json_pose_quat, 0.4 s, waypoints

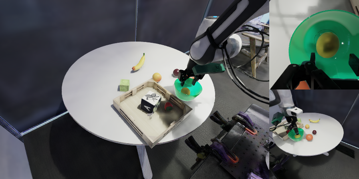R 481 -88 89, -1 0 -100, 49 87 0, 64. Camera 234 499 593, 55 -45 -70, -62 -79 3
{"arm": {"position": [0.481, -0.088, 0.089], "rotation": [0.003, -0.255, -0.967, 0.002], "gripper": 0.064}}

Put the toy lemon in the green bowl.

{"arm": {"position": [0.473, -0.084, 0.153], "rotation": [0.000, -0.260, -0.966, 0.001]}}
